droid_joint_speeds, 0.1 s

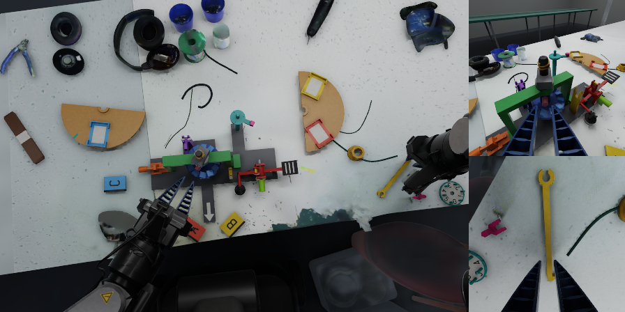R joints -21 -60 13 -59 -62 74 125, 317 -528 30, -1 -2 -100, 74 67 -2, 18. L joints 3 43 -55 -117 -68 25 1, 312 43 126, 80 -52 -30, -55 -84 -1, 19. Camera 241 -57 859, 17 -2 -99, -11 -99 0

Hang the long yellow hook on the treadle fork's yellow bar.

[-0.05, 0.04, 0.03, 0.10, 0.01, -0.04, -0.04, 0.83, 0.00, 0.00, 0.00, 0.00, 0.00, 0.00, 0.00, 0.82]
